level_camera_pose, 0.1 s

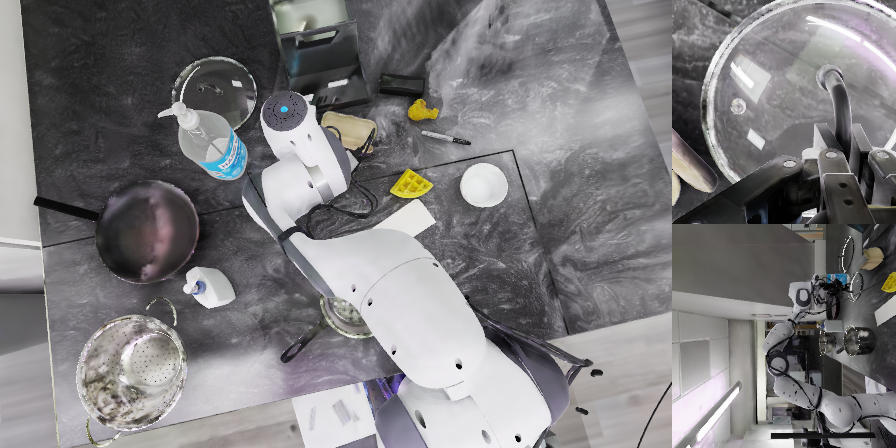R -87 835 250, 0 100 1, -76 0 -65, 10. Camera 935, -2 99 15, 100 2 0
R478709312500600501424500435010

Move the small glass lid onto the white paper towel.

R478707311500600500425500434001
